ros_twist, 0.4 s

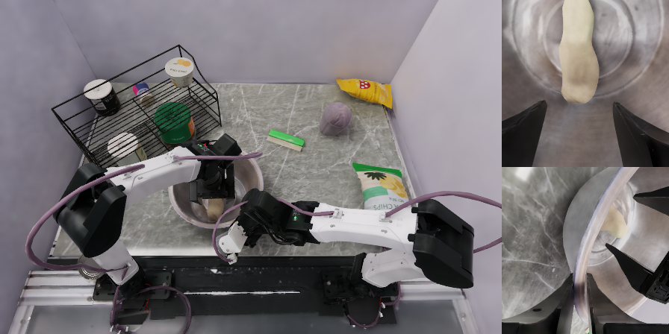R 169 12 101, 24 61 -76, 59 53 61, 15. L 232 97 76, 22 1 -98, 4 -100 -1, 74. Camera -123 8 861, 51 -2 -86, -1 -100 2

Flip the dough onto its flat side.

right_twist: {linear: {x: 0.000, y: 0.000, z: 0.000}, angular: {x: 0.00, y: 0.00, z: 0.00}}
right_gripper: {position: 0.007}
left_twist: {linear: {x: 0.008, y: -0.002, z: -0.063}, angular: {x: -0.02, y: 0.15, z: 0.00}}
left_gripper: {position: 0.073}
